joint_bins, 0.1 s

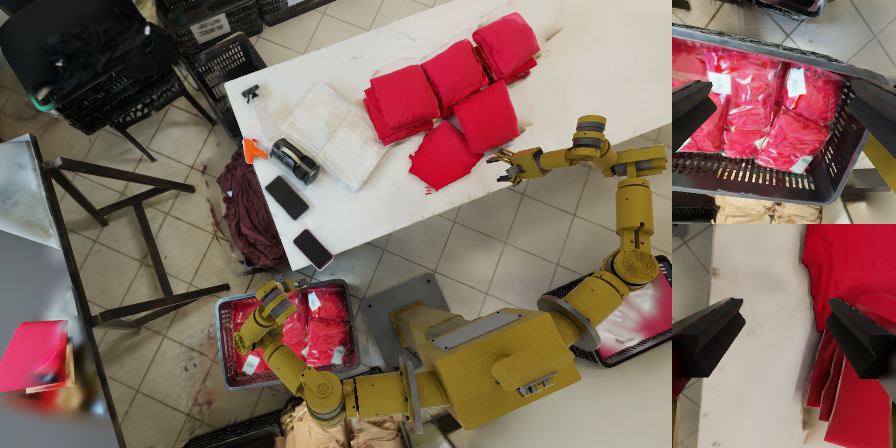R joints -19 38 59 -107 77 122 -46, 455 -362 87, 26 13 -96, 94 20 29, 63. L joints 35 50 -64 -114 -78 134 -69, 344 473 -26, -1 -3 -100, -1 -100 3, 91. Camera 281 304 1378, 16 -6 -99, -38 -93 -1

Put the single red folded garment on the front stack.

129 131 126 129 126 126 119 128 128 128 128 128 128 128 128 255
